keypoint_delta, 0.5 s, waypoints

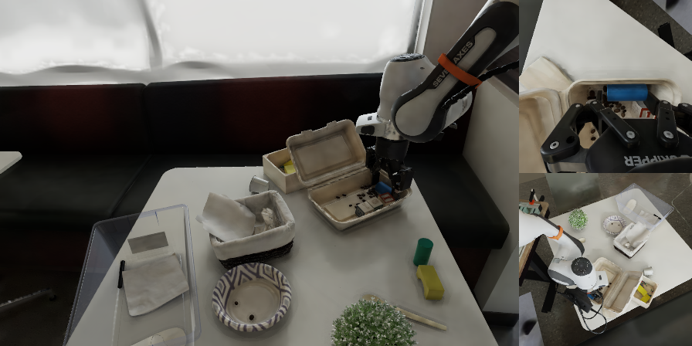R 290 557 715, 0 100 0, 42 0 -91, 70. Camera 581, -4 56 83, 100 8 0

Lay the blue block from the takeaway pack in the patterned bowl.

R501498499502499495499499503
